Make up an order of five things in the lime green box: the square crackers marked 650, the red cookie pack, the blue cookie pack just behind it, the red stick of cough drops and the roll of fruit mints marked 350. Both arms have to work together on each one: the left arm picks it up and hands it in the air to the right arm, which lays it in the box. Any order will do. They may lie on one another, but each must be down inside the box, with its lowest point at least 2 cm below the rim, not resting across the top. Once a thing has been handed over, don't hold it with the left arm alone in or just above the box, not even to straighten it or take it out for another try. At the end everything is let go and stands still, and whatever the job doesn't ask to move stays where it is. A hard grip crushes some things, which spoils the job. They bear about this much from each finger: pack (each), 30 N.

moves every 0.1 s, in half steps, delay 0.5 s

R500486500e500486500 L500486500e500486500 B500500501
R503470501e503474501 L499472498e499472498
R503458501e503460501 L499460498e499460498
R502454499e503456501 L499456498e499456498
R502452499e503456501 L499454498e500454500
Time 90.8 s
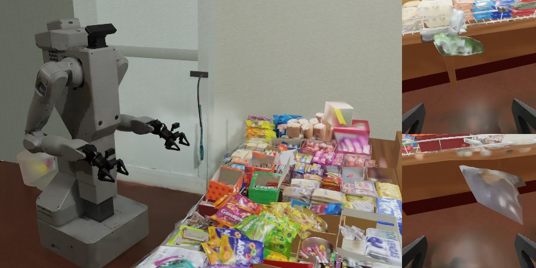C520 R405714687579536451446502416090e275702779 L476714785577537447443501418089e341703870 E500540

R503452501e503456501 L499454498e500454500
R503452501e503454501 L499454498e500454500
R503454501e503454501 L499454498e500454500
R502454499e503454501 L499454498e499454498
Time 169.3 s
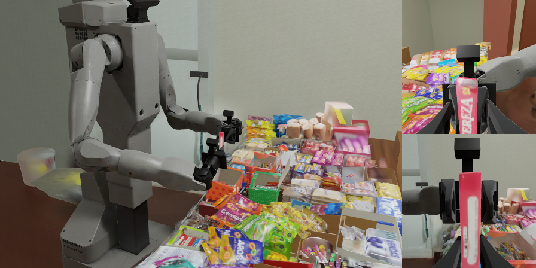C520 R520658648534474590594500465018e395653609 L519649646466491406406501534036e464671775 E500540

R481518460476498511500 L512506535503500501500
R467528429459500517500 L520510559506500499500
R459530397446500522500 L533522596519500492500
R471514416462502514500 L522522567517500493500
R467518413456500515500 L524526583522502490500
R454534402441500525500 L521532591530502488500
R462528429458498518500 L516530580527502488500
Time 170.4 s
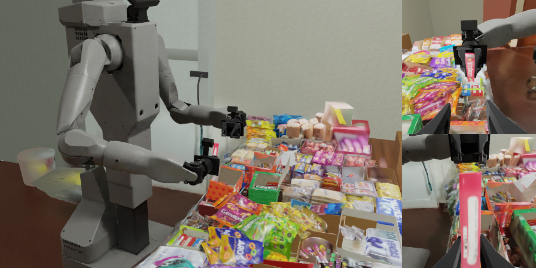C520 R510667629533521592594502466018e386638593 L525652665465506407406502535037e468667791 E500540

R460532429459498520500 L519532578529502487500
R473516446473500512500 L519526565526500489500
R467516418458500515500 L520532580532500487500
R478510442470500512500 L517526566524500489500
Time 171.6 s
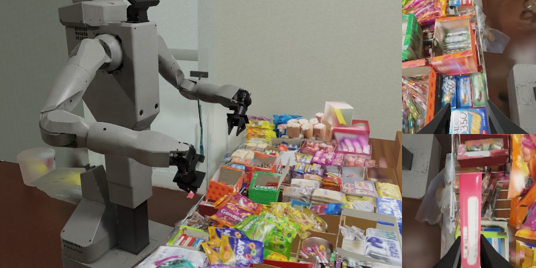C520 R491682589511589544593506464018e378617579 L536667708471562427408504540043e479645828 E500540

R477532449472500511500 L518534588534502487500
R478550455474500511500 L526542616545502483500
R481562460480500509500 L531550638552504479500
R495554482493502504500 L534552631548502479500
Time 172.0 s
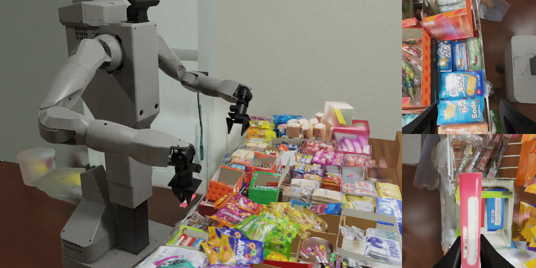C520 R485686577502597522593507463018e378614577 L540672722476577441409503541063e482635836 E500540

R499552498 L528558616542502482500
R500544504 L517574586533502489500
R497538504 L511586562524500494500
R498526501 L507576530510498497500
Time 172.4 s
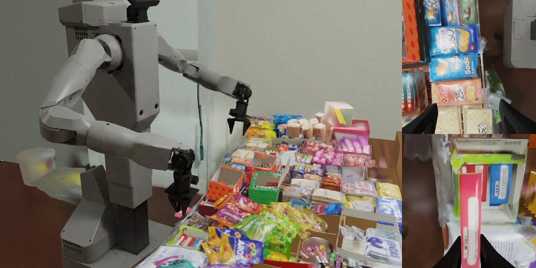C520 R481692567495600505592507462018e379614577 L544679740484591463410502543063e484624844 E500540

R499516498 L505564504
R499508498 L505544497
R499506498 L501532497
R497506499 L501514497
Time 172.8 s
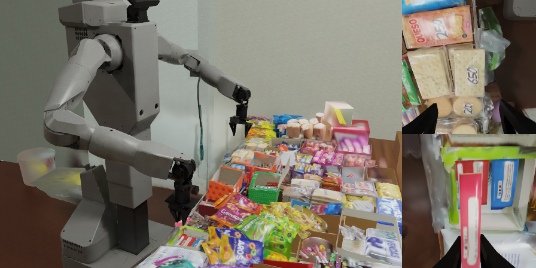C520 R481701566494600503592507462018e381617579 L549691762495599490411500546063e485614850 E500540

R497506499 L504506500
R497506499 L504502500
R497506499 L504502500
R499504498 L503502501
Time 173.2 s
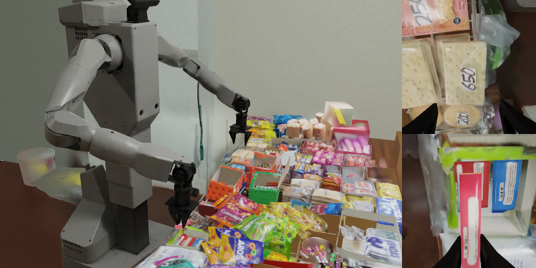C520 R481703566493600503592507462019e381618579 L550703765495600492411499545063e484619848 E500540

L503502501
R500504500 L503504501
R500504500 L503504501
hold
hold
L500504500
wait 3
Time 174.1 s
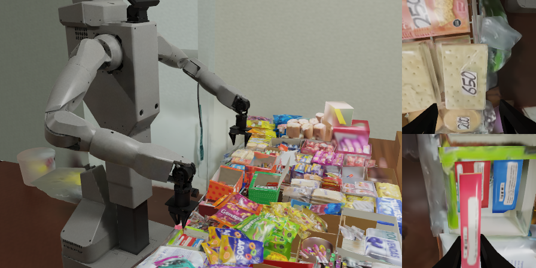C520 R480703566493600503592507462019e381618579 L550704764495600492411499545063e484620847 E500540

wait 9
L499504498
hold
R498512496496500502500 L502512504502502499500
R496518493493502504500 L505520504
R497532495490502507500 L507534505
R498540496489502508500 L508542502499502498500
R501544502493502508500 L502544499
R504538503498502505500 L496542497
R508532511504502503500 L498530496
R510530522510502502500 L501522497
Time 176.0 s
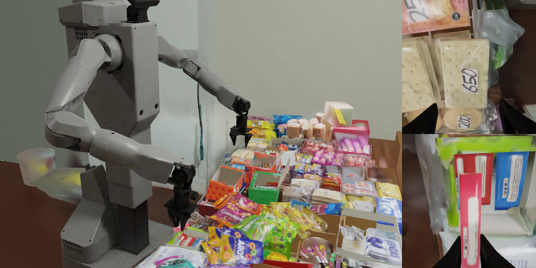C520 R479705564491600499592508461019e382619580 L551706766496600493411500546063e484621847 E500540

R513528529519502497500 L501514497500500500495
R516528534525502491500 L500510500500500500495
R511526524527500490500 L498506496500500500492
R504522516527500490500 L499506498500500500492
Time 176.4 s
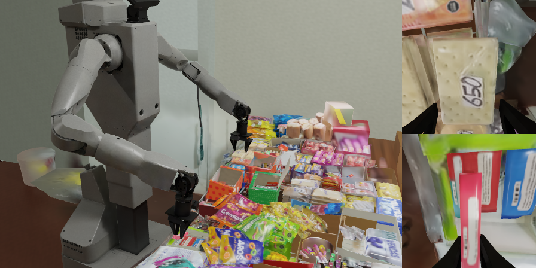C520 R479713564486599496591511459019e385623582 L551713766496600493412500547063e483625845 E500540

R502520508520502491500 L499506498500500500492
R500518504517502493500 L499506498500500500492
R499512503512500496514 L499506498500500500492
R502506504506500499508 L499506498500500500492
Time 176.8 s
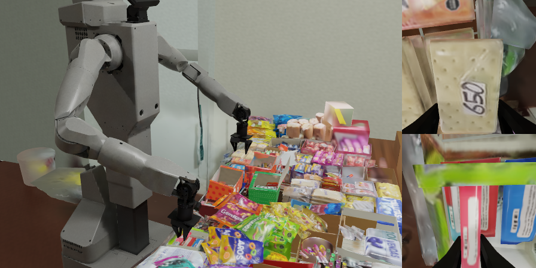C520 R481718570489599509591513461019e387626584 L552715766497600493411500547058e482626844 E500540

R505502504 L499502498500500500495
R505502504 L499496498500500500495
R504490503 L499472498500500500506
R503476501 L498450501
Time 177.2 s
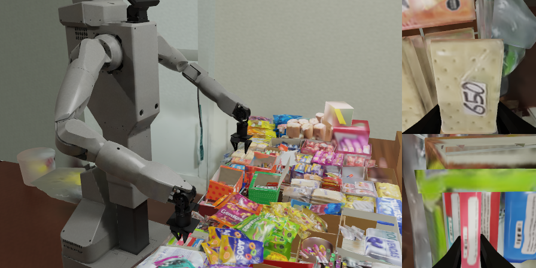C520 R481721570494597522592514463021e387628585 L552715766497600493412500547053e483626844 E500540

R506450499 L500424500
R506430494 L507408505
R510408497504502495500 L498402483494500501500
R517398502508502494500 L489404463487500505500
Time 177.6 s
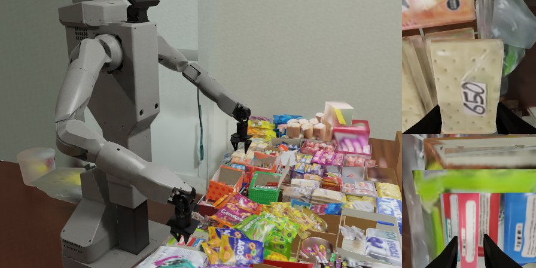C520 R482722571495597523592514463026e387628585 L552715766497600493412500547052e483625844 E500540

R522398529525502487500e481486490 L475420427475498513500
R534398550541502478500e482496496 L465432401467498518500
R535416574557502474540 L460450374459498520500
R528436590564502475540 L457462360454498520500e483592448
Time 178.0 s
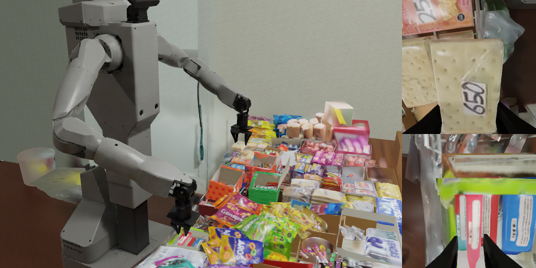C520 R482712572495597525592515463026e385625583 L552699764497600492412501547052e485619848 E500540

R531444592566502471529 L459468356451496519500e479602436
R518476559539500484510 L470480405466498513500
R521476561540500485500 L471480404467500515500
R515478540530502488500 L485484438478500510500
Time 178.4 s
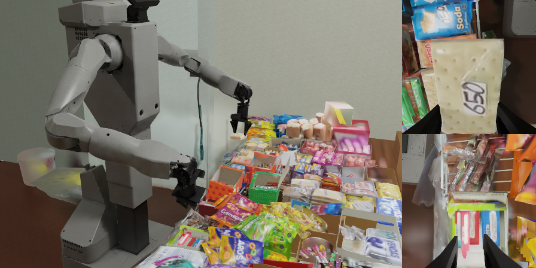C520 R490687579509588546593509464033e382621581 L547684750488596474411501545053e486618847 E500540

R525462555541502480500 L482476416470498512500
R516476539527500488500 L483484439478498510500
R524466557541502483500e508530519 L477480419473498512500
R516478543529500487500e506516511 L482484437478500510500
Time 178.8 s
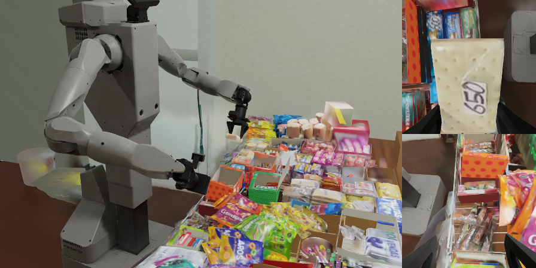C520 R496677594522562576594508466069e381625583 L540679727478584450410502543053e483633838 E500540

R525464559540502481500 L481478417472498511500
R517478541526500489500 L483484434478500510500
R527466563541500483500 L477480419471500513500
R519478544527500488500 L481482435476500511500
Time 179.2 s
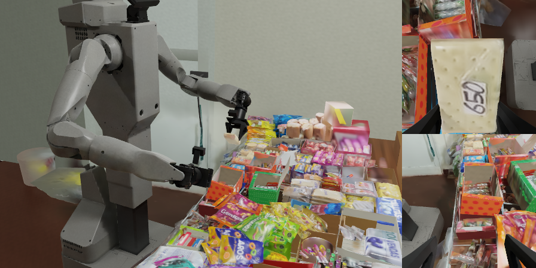C520 R500668603529538588594505466069e382630587 L536675713473572436409502541053e481642830 E500540

R526470565535502486500 L478480421473498512500
R516488546520500491500 L482482437476498511500
R522476563531500486500 L479478423470498512500
R517482545521500489500 L479484436478500510500
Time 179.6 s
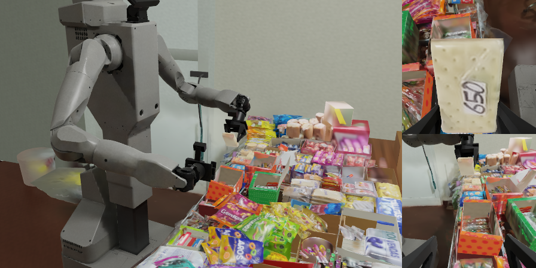C520 R505661612533512594594502466069e384635590 L533672699469559425408503540053e478650820 E500540

R523480551520500491500 L478482421473498512500
R512494535509500495500e508510507 L482482437476500511500
R515490542512500493500e509514513 L481476422471498513500
R510492527507500496500 L482480437478498510500
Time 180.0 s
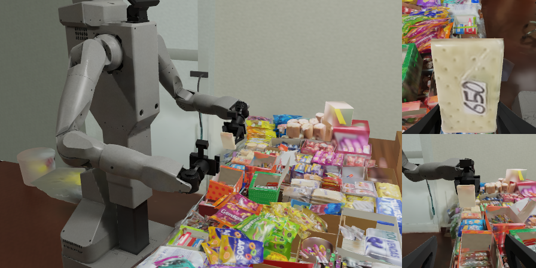C520 R509655622534490594594501466069e386642596 L529669685467542416408503538053e474658810 E500540

R510494519 L478478421473498512500
R507498521 L470474405465500514500
R505502513 L485480429473498512500
R501502506 L480482441480500509500
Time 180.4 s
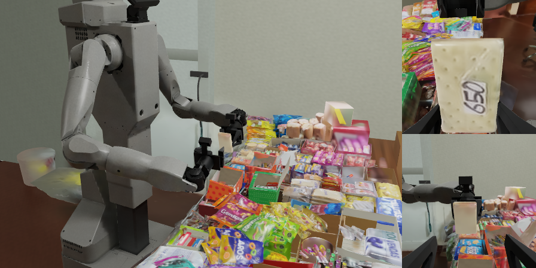C520 R512652631533477592594500466069e389646601 L525666671465525410407502537053e470664798 E500540

L486482448480500509500
L500486466485498506500
L497490481492500502500
L498492496
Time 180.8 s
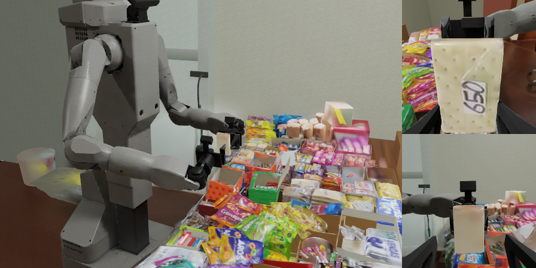C520 R514650635534474591594499465069e390647602 L522663656466505406406501534053e465669785 E500540

L504496503
L505496504
L505498504
L502498504
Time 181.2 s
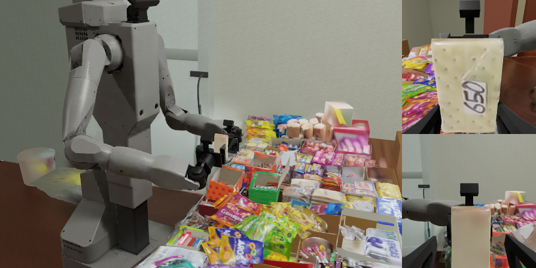C520 R514650635534474591594499465069e390647602 L519661647466494406406500534053e462671776 E500540

hold
hold
hold
hold
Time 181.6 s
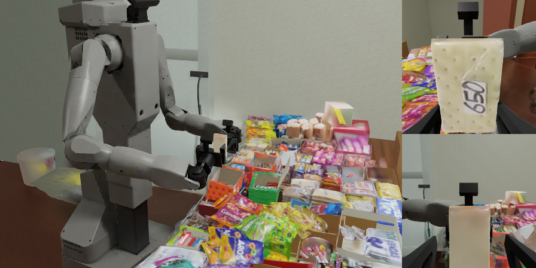C520 R514650635534474591594499465069e390647602 L518660646466493406406500534053e461671775 E500540

hold
R505504509
R508506519 L500504500
R514506538501500497500 L500504500
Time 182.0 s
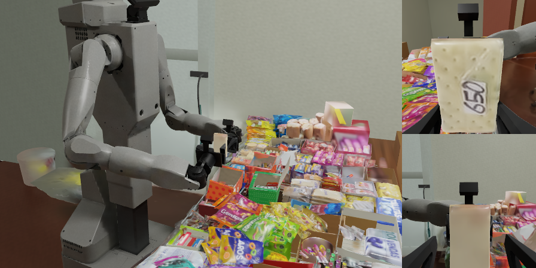C520 R514650635534474591594499465069e390647602 L519660647466493406406501534053e462671775 E500540

R515510553 L500504500
R515510553503498496500 L500504500
R513508545 L500504500
R509506525502500499495 L500504500
R504506512500500500495 L500504500
R499506503500500500492 L500504500
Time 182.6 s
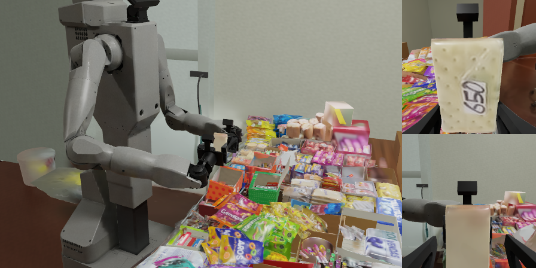C520 R517650640534474590593498464069e391649604 L519660647466493406406501535053e462671775 E500540

R499506498500500500492 L500504500
R499506498500500500492 L500504500
R499506498500500500492
R499504498500500500495 L500504500
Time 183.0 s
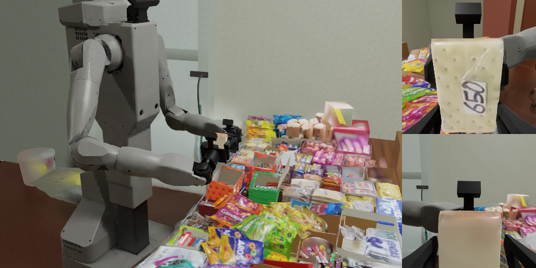C520 R519651648533472590594497465066e394651607 L519660647466493406406501535053e462671775 E500540

R499504498500500500495 L500504500
R499504498500500500506 L500504500
R500504500
R500504500 L500504500501500502522
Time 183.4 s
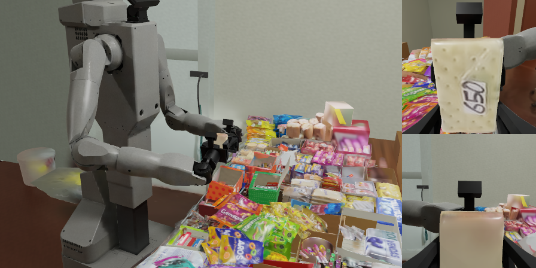C520 R519651648533473590594497465058e394651607 L519660647466493406406501534053e462671775 E500540

L500504500501500502522
R500504500 L502504499500500500513
R500504500 L502506499
L502504499
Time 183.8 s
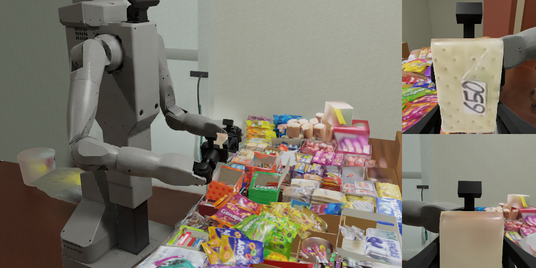C520 R519651648533473590594497465058e394651607 L519660647466493406406501534053e462671775 E500540

hold
L500504500
R497506495496500502500 L502504504
R495510487493500504500 L503504510
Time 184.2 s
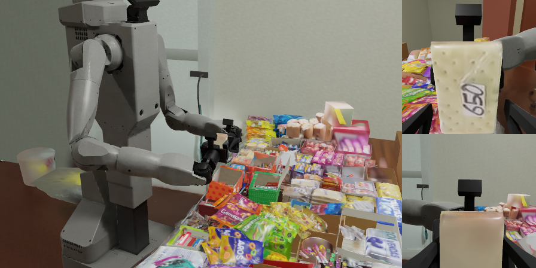C520 R519651648532473591594496465058e394651607 L519659647465492407406501535073e462671775 E500540

R485524456479500507500 L512504530
R478536430465502512500 L518506550
R469544396449502516500 L525506568
R463546372441502518500 L525512580
R460548362437504518500e467436438 L524510578
R459550365435504519500e470442448 L524510574
R457554369437502522500 L517508557
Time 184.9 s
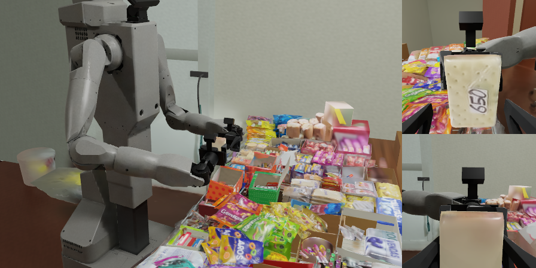C520 R516656644533483593594497466058e392648603 L521658650465492407406501535073e462671777 E500540

R456556376439500521500 L510508544
R461548371440502519500 L502508524
R461546369440502519500 L498506510
R464552378443504517500 L496504502
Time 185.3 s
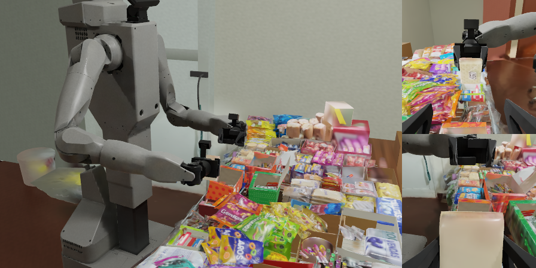C520 R509668620534528590594495466058e385636591 L527658665466492406406501534073e463670786 E500540

R470554389447504515500 L496504500
R475560420461502512500e503504501 L496504500
R486564444473500510500e509518509 L496504500
R496564480488500504500 L496504500
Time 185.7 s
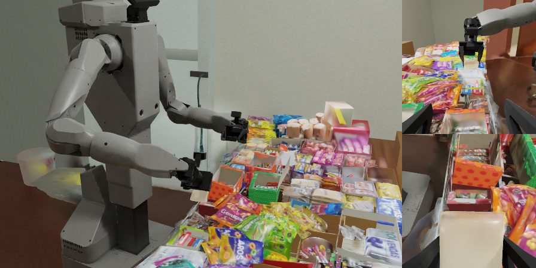C520 R499680595526568568595496469058e381625583 L530659673466493406406501534073e463668792 E500540

R500558500 L496504500
R502546504 L497506499
R504540503 L499506498
R503528501 L500504500
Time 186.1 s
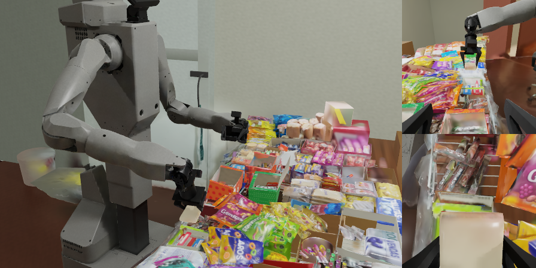C520 R492691574518590540595495469058e380621581 L530659673466493406406501534073e463668792 E500540

R503520501
R503510501
R503506501
R503504501
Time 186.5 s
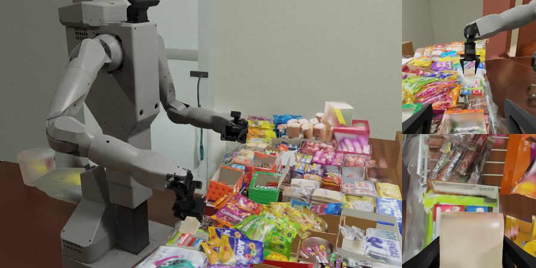C520 R492701572517591537595495469058e382625583 L529659673466493406406501534073e463668792 E500540

hold
hold
hold
hold
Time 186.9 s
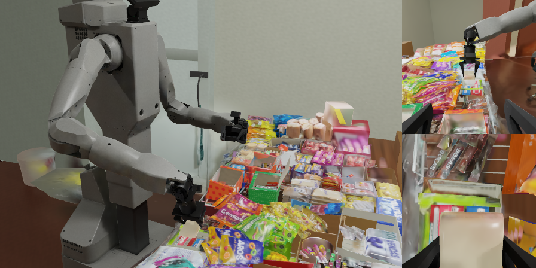C520 R492704572517591537595495469058e383626584 L529659673466493406406501534073e463668792 E500540

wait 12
L500504500
hold
hold
hold
hold
hold
R500508500
R500512500
R500522500
R499530503
R497536504
R496538502
R497536499499502503500
R496536497496502502500
R498532501
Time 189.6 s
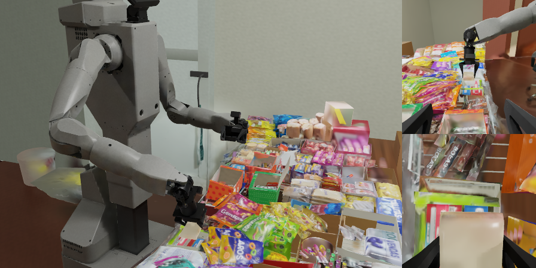C520 R493706572518591537595494469058e384627584 L529659673466493406406501535073e463668792 E500540

R496532502496500502500
R498528501
R501524502496500502500
R500518500
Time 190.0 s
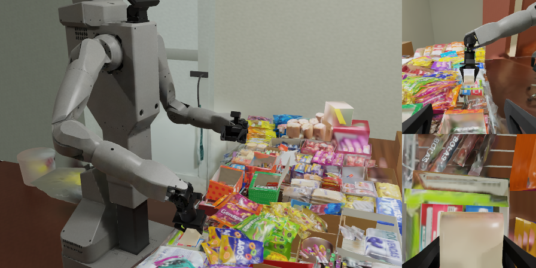C520 R492713571517592536595494469058e385629586 L529659673466493406406501535073e463668792 E500540

R498512501
R498506501498500501514
R498506501498500501505
R497506499
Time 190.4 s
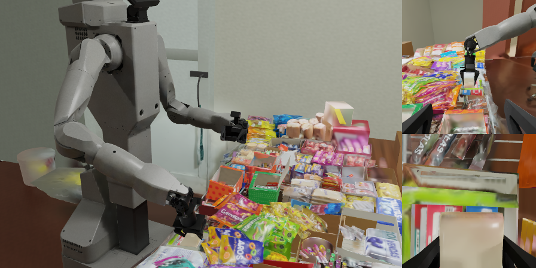C520 R492718571517593534595494469058e386631587 L529659673466493406406501535073e463668792 E500540

R498506501
R497506499
R497504499
R498504501
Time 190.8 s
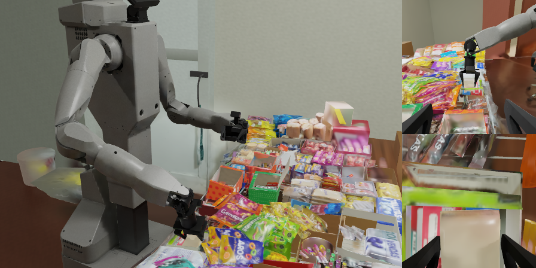C520 R492719571517593533595494469064e387631587 L529659673466493406406501535073e463668792 E500540

R499500498
R500498500
R500476500
R499454503
R496430497
R498416492
R502414490499502498528
R504420491499502498528
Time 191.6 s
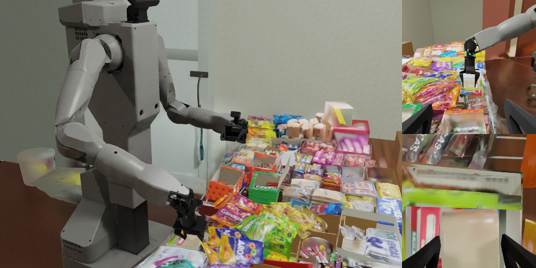C520 R492719572516593533595494469062e386631587 L529659673466493406406501535073e463668792 E500540

R502446495500500500516
R501466497e492498498
R501484497e494506501
hold
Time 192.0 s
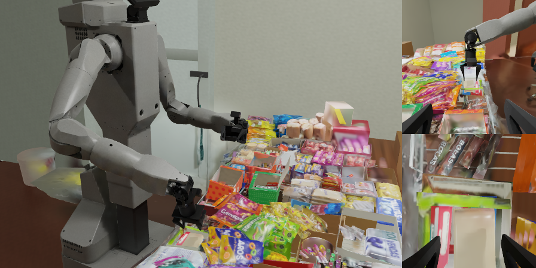C520 R491706573515593533595496470068e383626584 L529659673466493406406501535073e463668792 E500540

R497510506
R497510506
R498506505
hold
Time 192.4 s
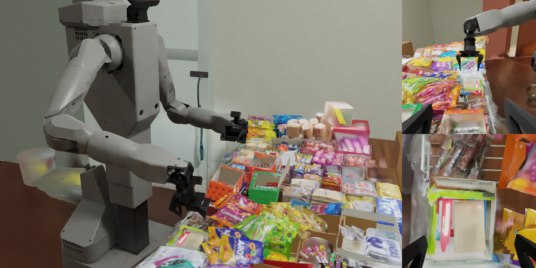C520 R492694571516593532595495469089e381622581 L529659673466493406406501535073e463668792 E500540

hold
hold
hold
hold
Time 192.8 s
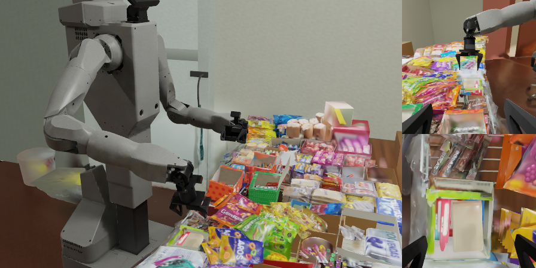C520 R492694571516593532595495469089e380623582 L529659673466493406406501535073e463668792 E500540

hold
hold
hold
hold
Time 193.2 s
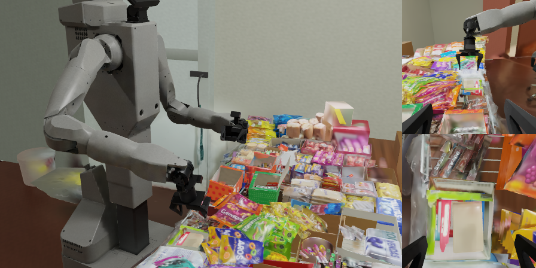C520 R492694571516593532595495469089e380623582 L529659673466493406406501535074e463668792 E500540

hold
hold
hold
hold
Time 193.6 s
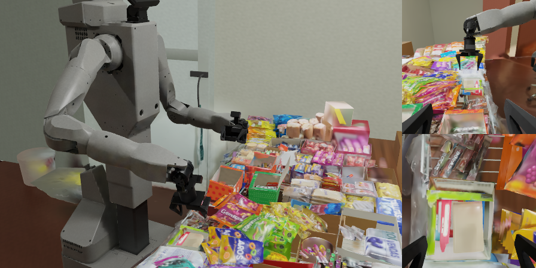C520 R492694571516593532595495469089e380623582 L529659673466493406406501535074e463668792 E500540

hold
hold
hold
hold
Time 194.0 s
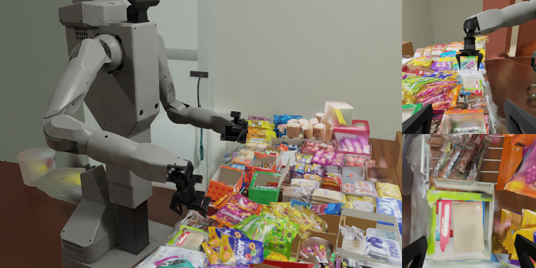C520 R492694572516593533595495469089e380623582 L529659673466493406406501535074e463668792 E500540

done
